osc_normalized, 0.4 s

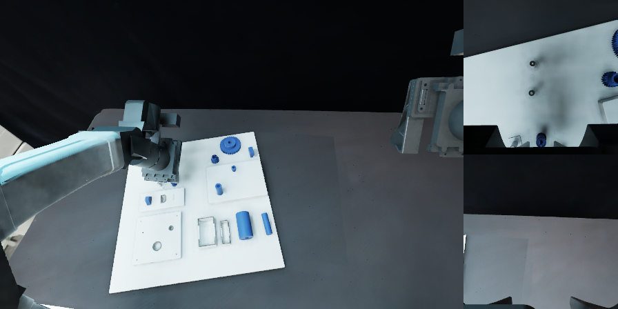R 342 -253 233, 74 -1 -67, -1 -100 0, 73. L 360 237 37, 41 -1 -91, -5 -100 -1, 30. Camera 90 9 561, 56 12 -82, 7 -99 -9

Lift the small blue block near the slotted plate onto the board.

[0.000, 0.000, 0.000, 0.000, 0.000, 0.000, -0.98, 0.025, 0.001, -0.057, 0.000, 0.000, 0.000, 0.19]
